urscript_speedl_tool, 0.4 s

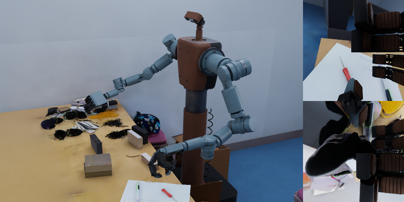R -440 876 2160, -40 83 39, 87 22 44, 28, tips -71 -76 105, -74 -112 111, -53 -125 110, -14 -80 58, 5 -92 53. L 54 801 1226, 20 84 -51, -75 -20 -63, 37, tips -73 78 105, -76 124 112, -53 136 111, -12 83 61, 8 91 52. Camera 893, 0 34 94, 100 0 0

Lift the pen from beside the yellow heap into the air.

speedl(in_tool([-0.002, -0.002, 0.006, 0.00, 0.00, 0.00]), a=5) # right
rq_move(201) # right
set_thumb([0.003, 0.001, 0.000]) # right
set_index([0.000, 0.000, 0.000]) # right
set_middle([0.000, 0.000, 0.000]) # right
set_ring([0.000, 0.001, -0.003]) # right
set_little([0.000, 0.000, 0.000]) # right
speedl(in_tool([0.000, 0.000, 0.000, 0.00, 0.00, 0.00]), a=5) # left
rq_move(189) # left
set_thumb([0.000, 0.000, 0.000]) # left
set_index([0.000, 0.000, 0.000]) # left
set_middle([0.000, 0.000, 0.000]) # left
set_ring([0.000, 0.000, 0.000]) # left
set_little([0.000, 0.000, 0.000]) # left
